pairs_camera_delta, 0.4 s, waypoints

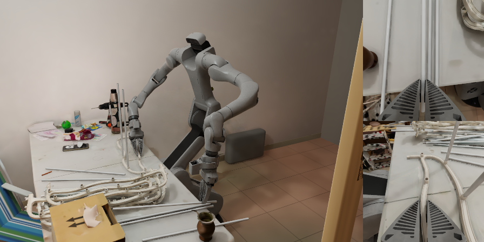R -281 215 2101, 18 90 -40, -96 9 -25, 15. L 104 380 1525, -13 95 28, -33 -31 89, 9. Base. Camera 941, 0 -94 -34

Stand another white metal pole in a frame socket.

R: position x=+0 y=-1 z=+0 rotation rx=-0.1 ry=+0.1 rz=+0.3 grip=-6 | L: position x=-1 y=-26 z=+16 rotation rx=-2.9 ry=-2.2 rz=+8.7 grip=-9 | base forward=+0 left=+0 turn_left=+0.0
